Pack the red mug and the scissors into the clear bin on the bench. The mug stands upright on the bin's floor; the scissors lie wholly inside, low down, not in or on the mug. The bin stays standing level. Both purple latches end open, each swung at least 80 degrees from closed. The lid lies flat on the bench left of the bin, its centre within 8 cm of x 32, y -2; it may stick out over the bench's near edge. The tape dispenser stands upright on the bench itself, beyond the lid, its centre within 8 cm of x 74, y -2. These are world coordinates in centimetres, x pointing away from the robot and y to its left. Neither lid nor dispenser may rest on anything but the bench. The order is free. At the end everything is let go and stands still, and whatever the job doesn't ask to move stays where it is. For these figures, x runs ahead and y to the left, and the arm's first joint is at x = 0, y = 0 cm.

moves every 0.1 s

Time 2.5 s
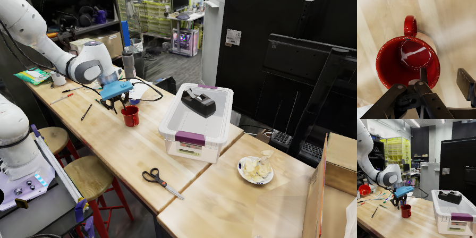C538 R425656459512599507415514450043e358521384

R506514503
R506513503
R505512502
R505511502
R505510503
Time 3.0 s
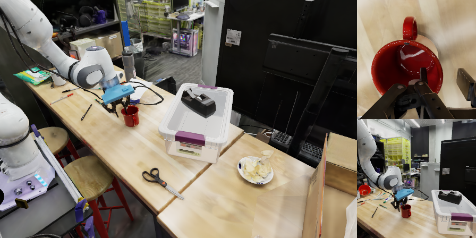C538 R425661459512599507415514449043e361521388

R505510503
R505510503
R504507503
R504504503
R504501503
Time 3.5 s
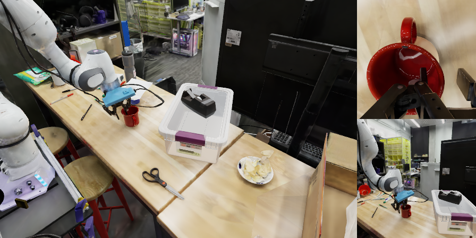C538 R426664459513599507415514449043e363522391

R504500503
R504499503
R503499503
R502500502
R501500502
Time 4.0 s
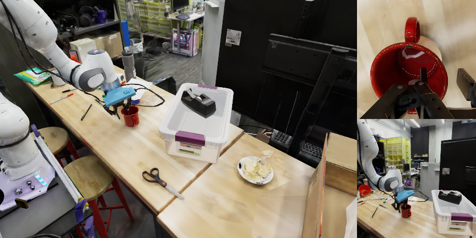C538 R427664460513599508416515448043e363522392

hold
hold
hold
hold
hold
R500500500500500500460
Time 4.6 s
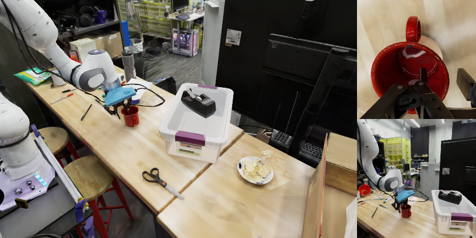C538 R427664460513599508416515448043e363522392

R500500500500500500460
R500500500500500500461
R500500500500500500470
R500500500500500500479
R500500500500500500488
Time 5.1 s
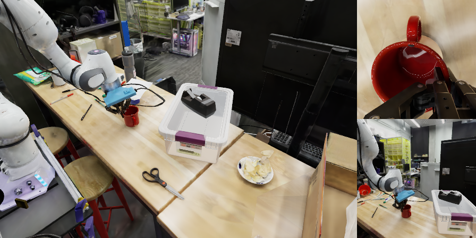C538 R427664460513599508416515448008e363522392

R500500500500500500493
R500500500500500500493
R500500500500500500493
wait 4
R507484490
R513468481
R512468482
R508472486
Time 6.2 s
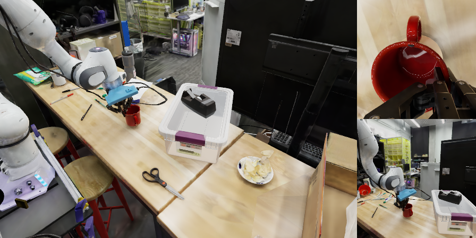C538 R430660457513599508416515448008e362521389

R502480490
R498488493
R497492493
R498494493
R498494494
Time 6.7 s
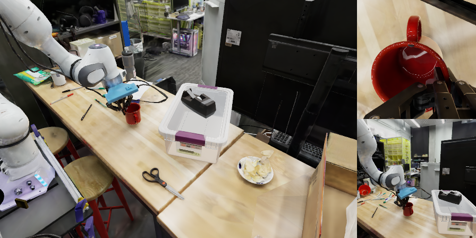C538 R430657456513599508416515449008e360521385

R499495495
R499497497
R499498498
hold
hold
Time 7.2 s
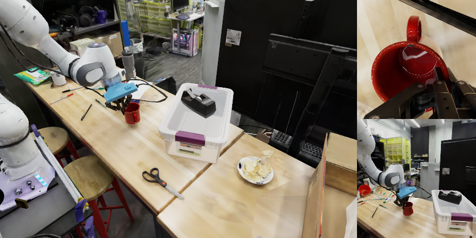C538 R430656455513599509416515448008e358521383

hold
hold
hold
hold
hold
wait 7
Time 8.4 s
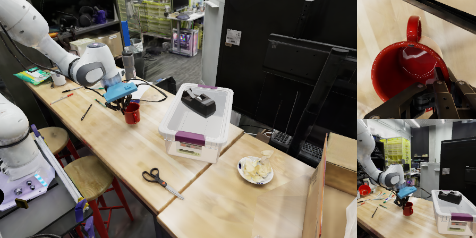C538 R430656455513599508416515448008e358521383

hold
R514500497
R527498493
R539498495
R547498498
R548499507
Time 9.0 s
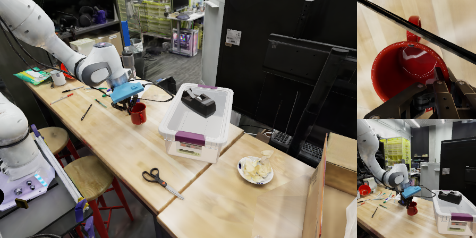C538 R440655453514599508415517450008e362521386

R546501516
R545503522
R543504525
R532504519
R529508517
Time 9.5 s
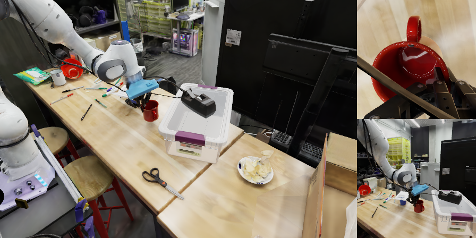C538 R454655459514599508415516450008e369524396

R526510515
R524510514
R518513510
R512514507
R508514504
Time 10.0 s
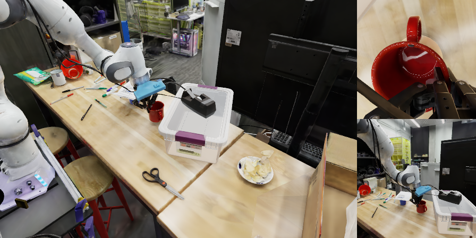C538 R460659463513599507415515449008e374527403

R506513504
R505511504
R505510504
R505509505
R505508505
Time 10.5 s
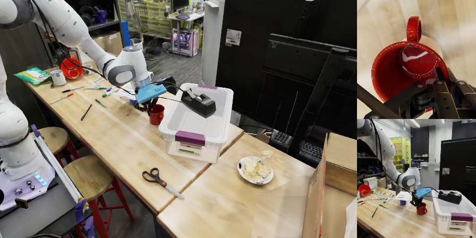C538 R460663462512599506415514449008e376528406

R505506505502498499493
R505503504
R504502504502498499529
R504502503502499500529
R504502503502499500527
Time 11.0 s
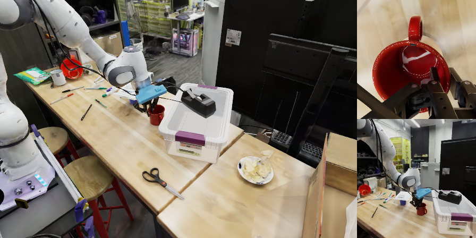C538 R460664463513599506415514449022e377529407

R503502503502499500518
R503503502502499500509
R501503501
R501502501
hold
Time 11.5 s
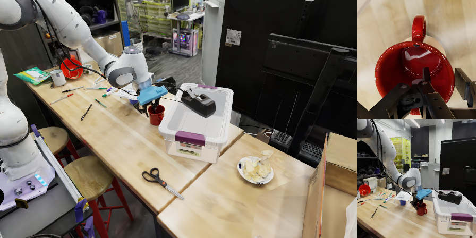C538 R461665463513599508416515448036e377529407

hold
hold
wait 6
R497480498
R495461496
R497439495499499501510
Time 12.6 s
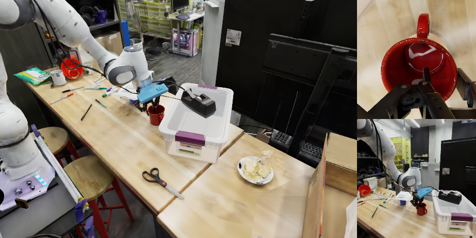C538 R462662464513599509416516448036e377529407

R498423493497498503510
R501416491496498504516
R504415489496498504509
R509419487495497504517
R513423486494497504510
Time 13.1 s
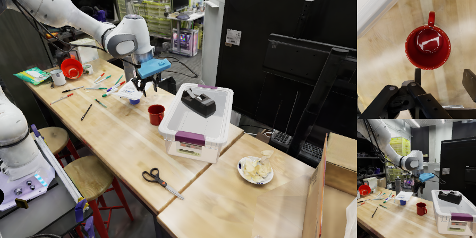C538 R463631465508599509418512444060e368523394

R523436484494496504516
R531448483494496503507
R538465481494497503509
R542478481494498503500
R546490483494499503505
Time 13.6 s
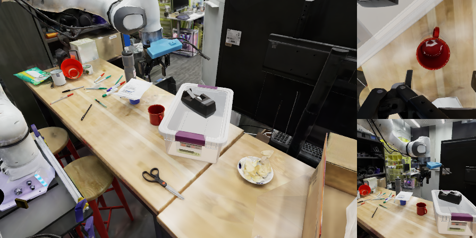C538 R473612460506600506420508440074e369523393

R547497485495499503500
R548501486496499503500
R548502486496499503500
R549501486496499503500
R549500486497499503500
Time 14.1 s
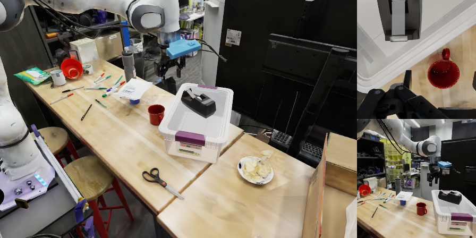C538 R491612454504600504421505438077e380529401

R549499486497499503507
R549499486497499503507
R535499490497500503505
R533499491497500502500
R530498492497500502500
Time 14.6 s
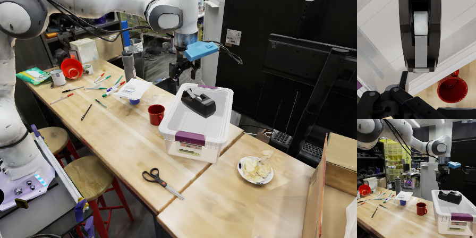C538 R505612450502600503422503437085e391536406

R529497492497500502500
R522497494497500502500
R519498494497500502500
R517498495497500502500
R515498496
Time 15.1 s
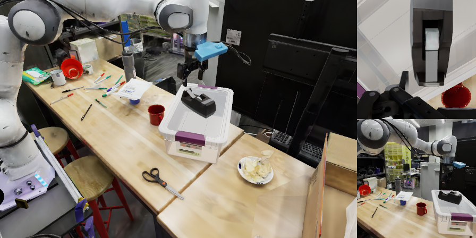C538 R512612448501600502423502437085e397541408

R514498496
R513498496
R512498496
R511498496
R510498496
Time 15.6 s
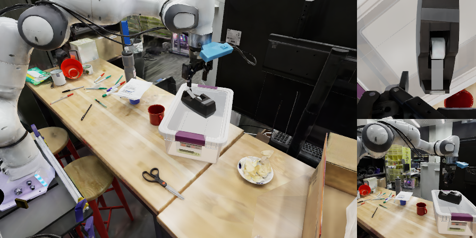C538 R517612446501600502423501437085e402545409

R507498497
R504498498
R502497499
R500497500
R500497499
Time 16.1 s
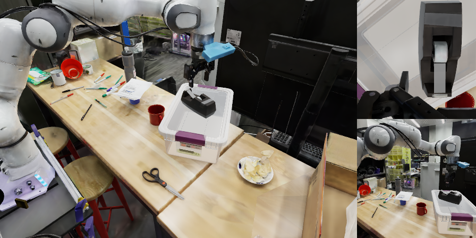C538 R518612446500600501423501436085e403546410

R500498499
R500498499
hold
hold
hold
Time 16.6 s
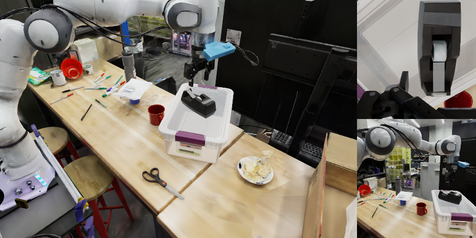C538 R518611446499600500423500436085e404547410

hold
hold
hold
hold
hold
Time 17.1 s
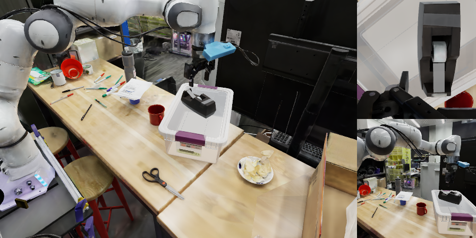C538 R518611446499600500422500437085e404547410

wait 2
R500511496500499500500
R501522492500498500500
R501533491
R502540491500497499500
R502543493500496499500
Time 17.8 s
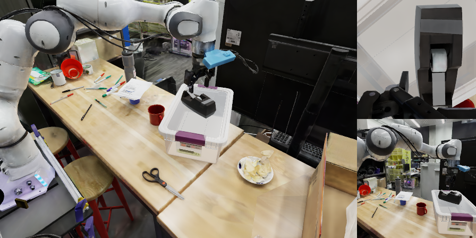C538 R519619444498600499422498438085e405548410

R501542496501496499500
R500541498501497499500
R499539501501497498500
R498529502502497498500
R497517503502497498460
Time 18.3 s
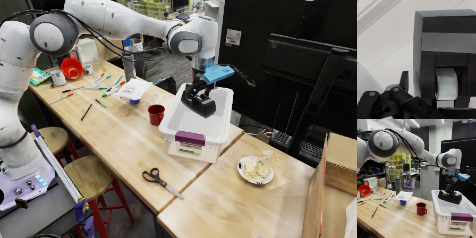C538 R519633442498600498422498437083e406549411

R497507503502497499460
R498502503502497499460
R498501503502496499460
R498501503502497499460
R498501503502497499460
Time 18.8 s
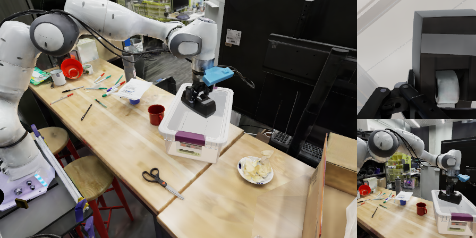C538 R519634442499600498422498437069e406549411

R498501503502497499460
R498501503
R498501502
R498501502
R497501502
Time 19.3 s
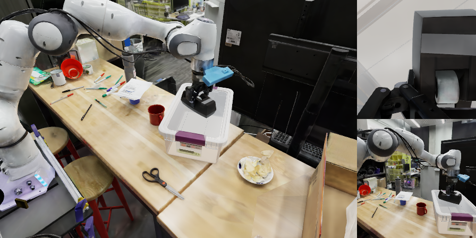C538 R519634442500600499423499436069e405548411

R497481502
R497461502
R498462501
R499464498
R501472495
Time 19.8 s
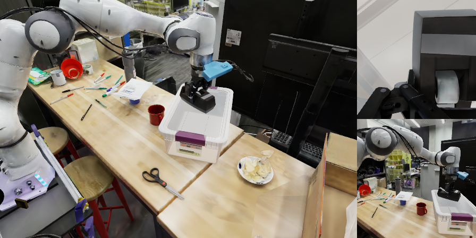C538 R518629445500600501425501434069e404547410

R502480493
R502484493
R502487494
R502490496
R501495498
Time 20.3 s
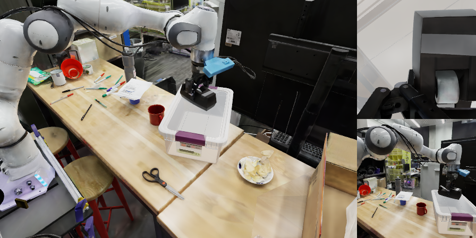C538 R519624443499600501425500434069e404547409

hold
hold
hold
hold
hold
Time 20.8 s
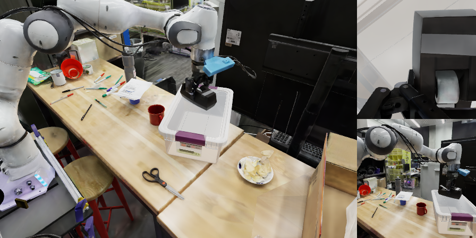C538 R519624443499600500424500435069e404547409

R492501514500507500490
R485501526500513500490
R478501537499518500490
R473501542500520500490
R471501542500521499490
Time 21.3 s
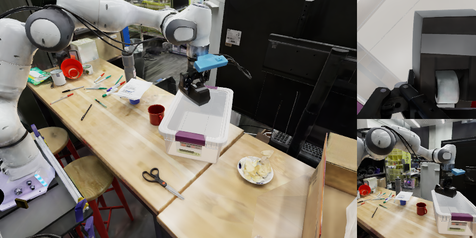C538 R513624454499600500413499450067e402546412

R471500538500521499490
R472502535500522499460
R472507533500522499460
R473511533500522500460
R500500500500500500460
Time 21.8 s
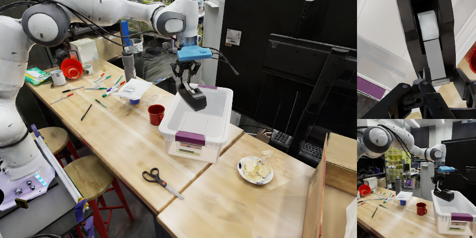C538 R503621470499600500404499474030e397544416

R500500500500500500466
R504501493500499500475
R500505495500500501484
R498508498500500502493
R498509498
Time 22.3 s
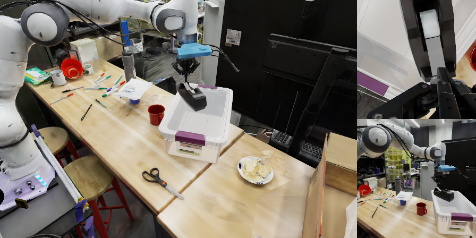C538 R504619469500600501404501473000e397544416

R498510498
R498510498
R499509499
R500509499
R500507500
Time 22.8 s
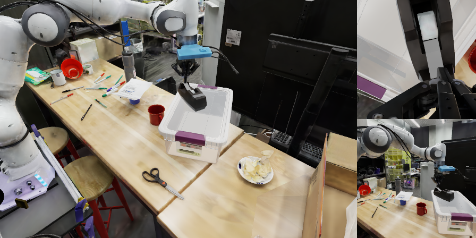C538 R504620468499600500404499474000e397544416

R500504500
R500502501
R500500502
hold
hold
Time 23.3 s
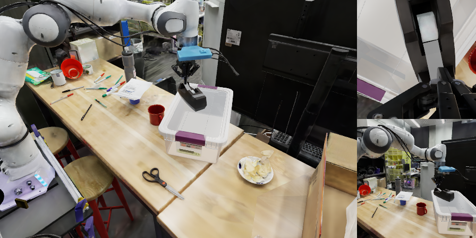C538 R504621468499600500403499474000e397544416

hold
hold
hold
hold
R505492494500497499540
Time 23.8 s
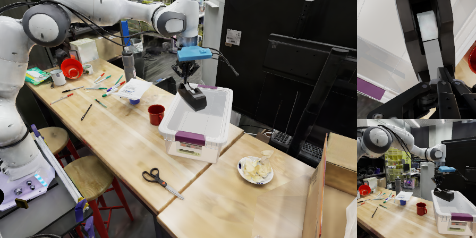C538 R504621469498600500404499473002e397544416

R509485488501495499540
R513484481502492499540
R515485479502490500540
R513488480502490500540
R507491487501493501540
